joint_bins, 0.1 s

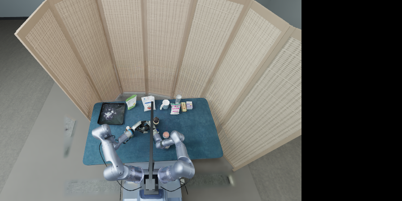R joints 76 -109 7 -73 -19 63 23, 445 77 88, -4 97 -23, 100 4 0, 38, tips -19 95 111, -42 130 132, -35 75 73, -49 70 65, -64 71 56. L joints -75 -71 23 -111 62 77 -60, 356 23 269, -25 -97 0, 97 -25 0, 61, tips 12 86 125, 30 140 143, 37 66 97, 46 70 74, 63 69 66. Camera -108 -5 1397, 56 0 -83, -1 -100 -1

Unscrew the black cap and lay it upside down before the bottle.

122 136 120 125 106 120 140 0 128 128 128 128 128 128 128 128 128 128 128 128 128 128 128 128 128 128 128 128 128 128 159 128 128 128 128 128 128 128 128 128 128 128 128 128 128 128
